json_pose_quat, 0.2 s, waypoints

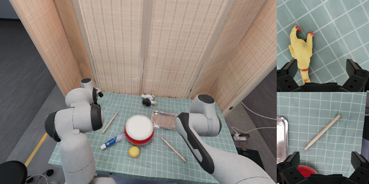R 329 -247 301, -2 -2 -100, -100 0 2, 85. L 611 427 100, -1 0 -100, -59 -81 0, 80. Camera -51 50 1059, 68 1 -73, 5 -100 4
{"right": {"position": [0.329, -0.247, 0.301], "rotation": [0.013, 0.706, -0.708, 0.000], "gripper": 0.085}, "left": {"position": [0.611, 0.427, 0.100], "rotation": [0.000, 0.950, -0.312, -0.003], "gripper": 0.080}}

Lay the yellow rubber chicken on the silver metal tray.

{"left": {"position": [0.623, 0.453, 0.086], "rotation": [0.001, 0.951, -0.308, -0.003]}}
